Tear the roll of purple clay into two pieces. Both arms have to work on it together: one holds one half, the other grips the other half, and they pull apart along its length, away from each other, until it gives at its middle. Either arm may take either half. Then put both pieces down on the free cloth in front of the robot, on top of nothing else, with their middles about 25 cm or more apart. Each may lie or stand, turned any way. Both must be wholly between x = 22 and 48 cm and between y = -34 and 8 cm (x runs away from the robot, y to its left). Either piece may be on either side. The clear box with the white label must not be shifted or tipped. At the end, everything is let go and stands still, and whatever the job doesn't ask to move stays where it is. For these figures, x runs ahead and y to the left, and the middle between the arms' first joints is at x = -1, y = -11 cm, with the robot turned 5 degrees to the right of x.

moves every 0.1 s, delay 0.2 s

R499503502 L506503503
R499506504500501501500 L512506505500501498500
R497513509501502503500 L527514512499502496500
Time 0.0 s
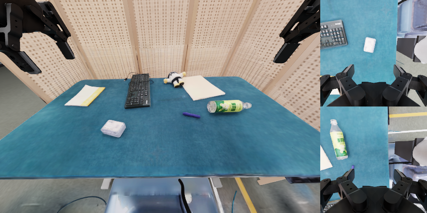C542 R567519295499600497489497401085e557430180 L442517306501600500495500400085e433431188

R495520514501503505500 L541522518499503494500
R492531519501504507500 L557532525498505493500
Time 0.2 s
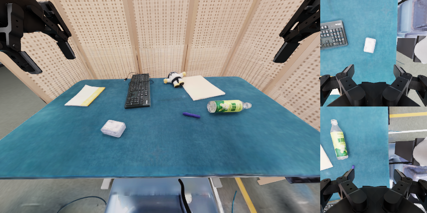C542 R567519295499600498489498401085e557430180 L443517307501600500494500400085e433431189

R490539523501505509500 L568540530497506492500
R488547528501505511495 L574545533496506491494
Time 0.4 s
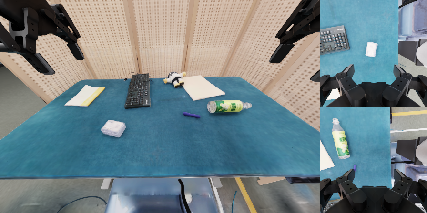C542 R567520298497600499488499401085e558429182 L448519309505600501492501400085e433430192

R486553531501506512495 L577547536495506490494
R485557533501505513495 L577548537495506490494
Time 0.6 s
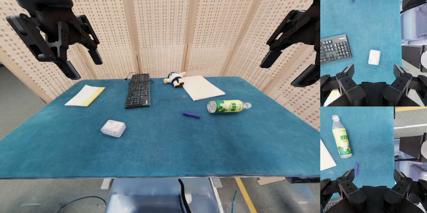C542 R566525301494600501485500401084e558428186 L458523312509600501488502401084e432427198

R484559534501505513500 L577549539495506490500
R484560534501505513500 L576551538495507490500
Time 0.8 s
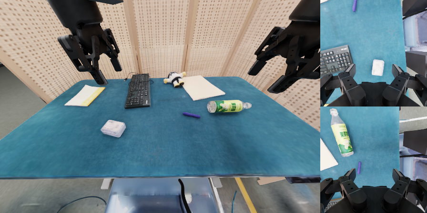C542 R564532306488599503482501402079e560425193 L469529316514599499486501401079e433425208

R484560534501506512500 L576552538496508490500
R483560534501506512495 L575555537496508489500
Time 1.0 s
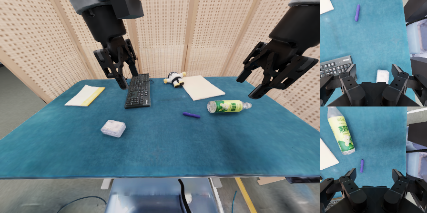C542 R562537309483598505480501402078e561424199 L478534319518598498484501401077e435423216

R484560535501505511495 L575557536496508489500
R485557532501505510500 L574560534497508489495
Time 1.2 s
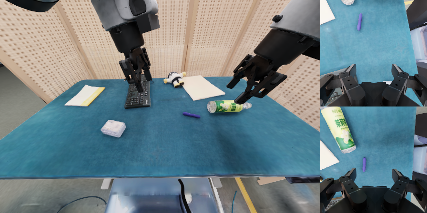C542 R559547314475596508475501403077e562423212 L492542324524597495480500402077e440423231

R487554530501504508500 L573563532497508489495
R489547524501503506500 L564561527498507490495
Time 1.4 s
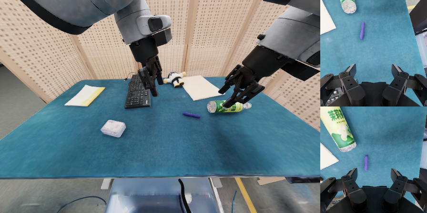C542 R556555318469594510472501404073e563423222 L502549328529595492476499403076e445425242

R491540520501502505500 L555558522498506491500
R492531515501502504500 L540548516499505493500
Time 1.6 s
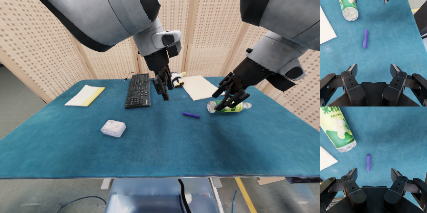C542 R554560321465593511470500405073e562424229 L510555330532594490473499404072e449428250

R493525512501502503500 L529538512499504494500
R495517509 L518524509500503496500
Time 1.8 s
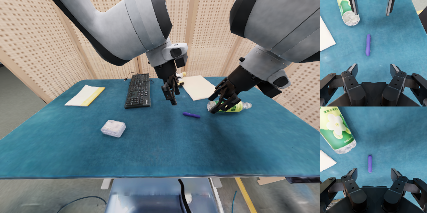C542 R553567324462592512468499405073e561426238 L520565333536592487470499405071e454433260

R496512506 L511514507500501497500
R497508505 L507507506
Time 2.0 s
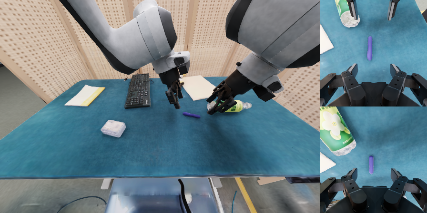C542 R552570325460591513467499406073e560427241 L523569334538592486468499405071e456436265

R497506504 L505504505
R497506503 L505504504
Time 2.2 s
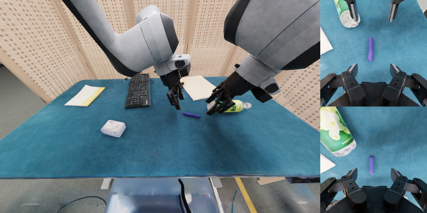C542 R552571326460591513466499406073e560428243 L524572334539591485467498405071e457438267

R497506503 L504505503
R498506502 L503505502
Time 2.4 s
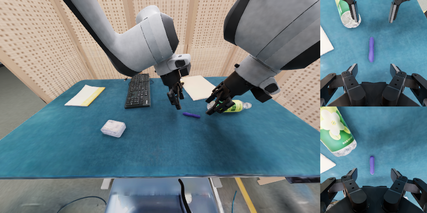C542 R552571326460591513466499406073e560428243 L525571335539591485468499405071e457438267

R499505501 L502505502
R500503501 L501503502
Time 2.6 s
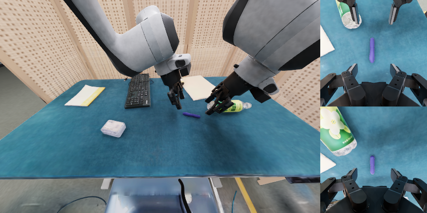C542 R551572326460591514466499406073e560428244 L525572335540591486467499405071e458438267

L500501502
hold
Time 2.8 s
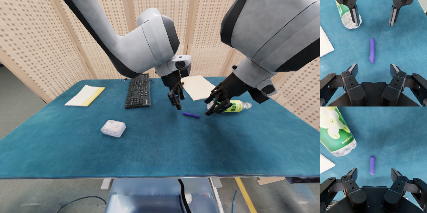C542 R551572326460591513467499406073e559429244 L526572335540591486467499405071e458439268

hold
hold
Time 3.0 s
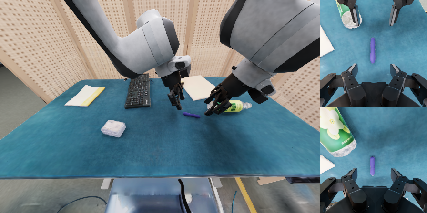C542 R551573327460591513467499406073e559429245 L526573335540590486467499405071e458439269

hold
hold
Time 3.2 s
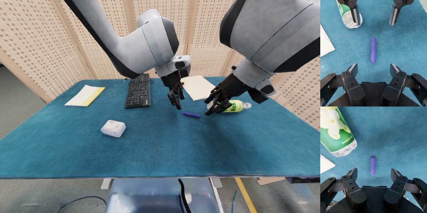C542 R551573327460591513467499406073e559429245 L526573336540590486467499405071e458439269

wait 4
R500499499501500500495 L502503498
R501499499501500500495 L504506498
R501499499500500500494 L509515497
R502499499 L514524497
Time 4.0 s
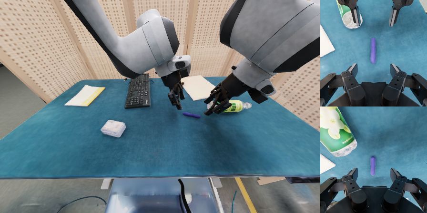C542 R551573327460591514467500406071e559429245 L526573336540590486467500405071e458439269

R502499499500499500493 L516530497
R503498500500499500495 L517533498
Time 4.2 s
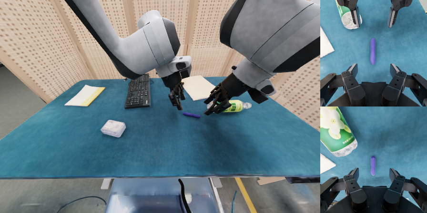C542 R551573327460591514467500406065e559429245 L527574335540590486467499406071e458440269

R504498500500499500493 L515529500
R505498500 L514525502
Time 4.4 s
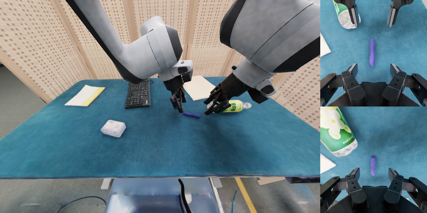C542 R551573327460591514467500406061e559429245 L529578334540590485467499405071e459441271

R505498500500500500493 L511519503
R506498500 L510515503
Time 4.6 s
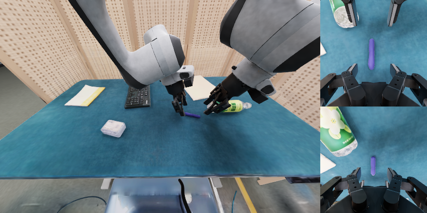C542 R551573327460591514467500406057e559429245 L530582333540590485467499405071e461444273

R506498501 L508511503
R506498501 L507510502
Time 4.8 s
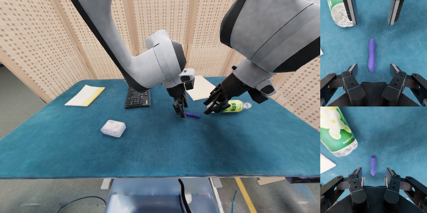C542 R551573327460591514467500406052e559429245 L531584333540590485467499405071e462445275

R505498501 L506508502
R505498501 L506506502
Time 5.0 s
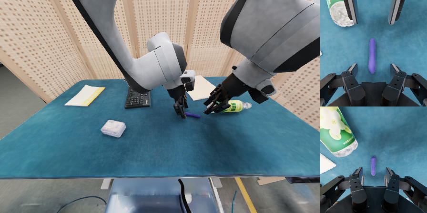C542 R551573327460591514467500406051e559429245 L532586333540590485467499405071e462446276

R505498500 L505505502501500500460
R504498500 L505504502501500500460
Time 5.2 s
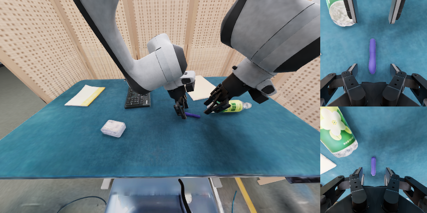C542 R552573327460591514466500406051e559429245 L532586333540590485467499405071e463447276

R503498500 L504504502501500500460
R501498499 L504504502501500500460
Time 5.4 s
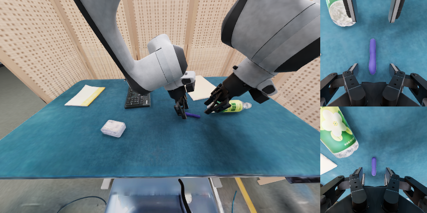C542 R552573327460591515466500406051e560429245 L533586333540590485468499405063e463447276

R499498499 L503504501501501501460
R498499499 L502503501501501501461
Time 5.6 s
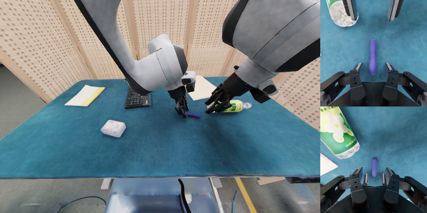C542 R553573327461591515466501406051e560429245 L533587333540590485468499405044e463447276

R498499499 L500502501501500501470
R498499498 L498501502500500501479
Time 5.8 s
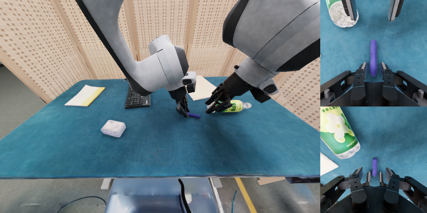C542 R553572327461591515467501406051e560429245 L534587333540590486467500405026e463448277

R497500499 L497500501500500501486
R497500499 L496498501500500501486
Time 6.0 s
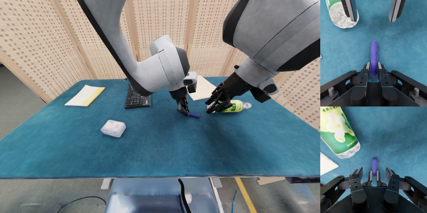C542 R553572327461591514467501406051e560429245 L534587333540590486467500406014e464448277

R494502501 L493492501500500500487
R490503503 L489485502
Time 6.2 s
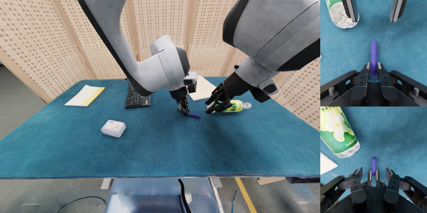C542 R553572327461591514467501406051e560429245 L534587334540591486467500406014e464448277

R483506505 L486477502
R477509508 L484469502
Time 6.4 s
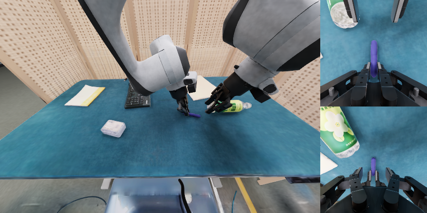C542 R553572327460591514467500405051e560429245 L534587334540591487467501405014e464448276

R472511510 L484465498
R471514512 L484465495
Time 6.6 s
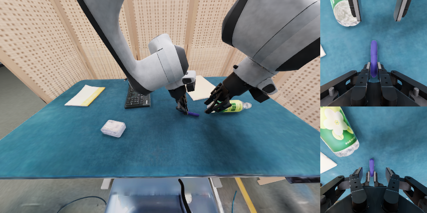C542 R551572327460591514468500405051e560429245 L533586336540591488468501405014e464447276

R475516512 L485470491497502501490
R480517511 L486477489497502501490
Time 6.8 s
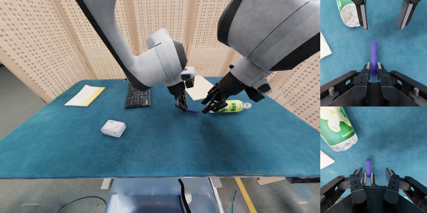C542 R548572328459590513469500405051e559429245 L532582338541591489469502405014e463446275

R486516510500503498500 L488483487497501501490
R490515509500503498500 L489488487497500501490
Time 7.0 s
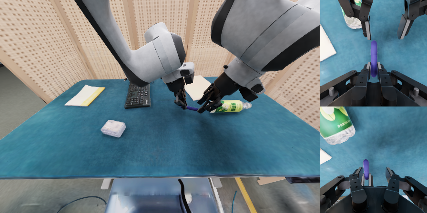C542 R544573329458590513470499405051e558430246 L531579339541590489468503405014e462444273

R493513508500503498500 L490490487497500502490
R495511507500503498500 L491490487497500501490
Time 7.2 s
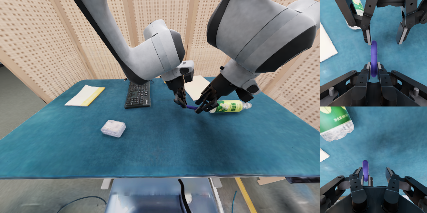C542 R542574329458590512470499405051e557430248 L531578339541590489468503405014e461443273

R496510507500503498500 L491489488497500501490
R496510506500503498500 L492490490
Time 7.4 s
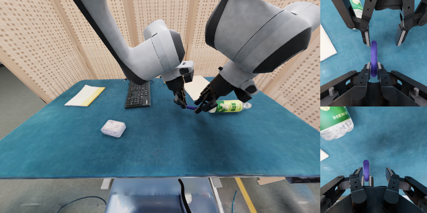C542 R542574330458590512470499405051e557430248 L530578338541590488467502405014e461443272

R496510506500503498500 L494491493
R496510505500503498500 L498494495
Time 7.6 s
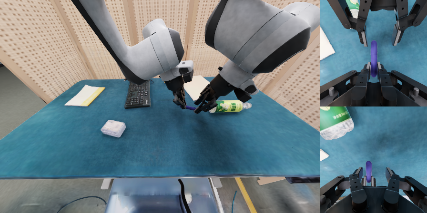C542 R542574330458590512470499405051e557431249 L529577337540591487467501406014e460442272

R497509505500503498500 L501498497
R498507503 L503501499
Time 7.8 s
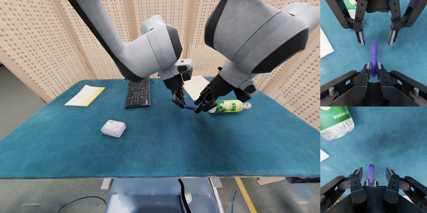C542 R541575330458590513469499405051e557431249 L528576336540591486467500405014e459441270

R499504502 L503503500
L502503502
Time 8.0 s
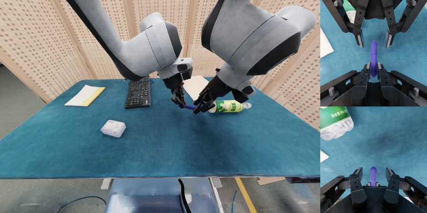C542 R541576331459590513468499405051e556431250 L528575335540591486468500405013e459440270

R501498501 L501503503
R501497500 L501503503
